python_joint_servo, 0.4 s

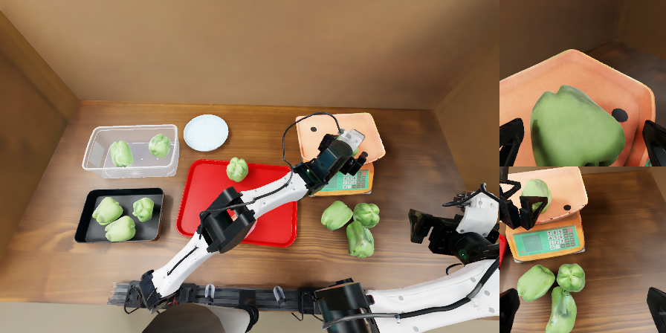R joints -76 65 77 -80 -45 -61, 169 -420 312, 76 -7 -64, -10 -100 -1, 95. L joints -54 145 123 3 -13 -3, 439 -314 184, 72 -63 -30, -66 -75 1, 91. Camera -4 -12 845, 48 2 -88, 3 -100 0
right.servo_j([-1.322, 1.131, 1.342, -1.392, -0.788, -1.058])
right.gripper.move(0.095)
left.servo_j([-0.938, 2.531, 2.155, 0.054, -0.231, -0.050])
left.gripper.move(0.091)

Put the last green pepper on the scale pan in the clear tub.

right.gripper.move(0.096)
left.servo_j([-0.927, 2.667, 2.340, 0.017, -0.225, -0.028])
left.gripper.move(0.093)
